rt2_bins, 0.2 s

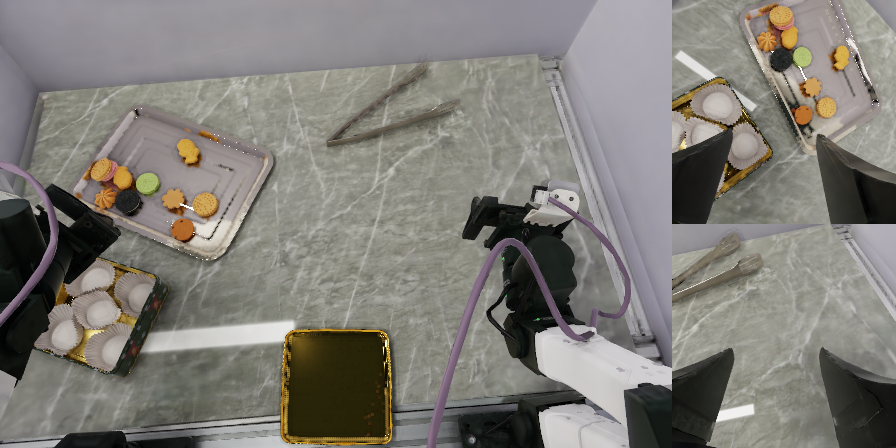R 344 -317 118, 97 -16 -18, -18 -98 -8, 83. L 308 328 197, 74 28 -61, 54 -80 28, 83. Camera 47 -30 790, 39 -1 -92, -7 -100 -2

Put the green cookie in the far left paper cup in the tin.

0 128 128 128 128 128 128 0 133 128 125 131 130 118 86
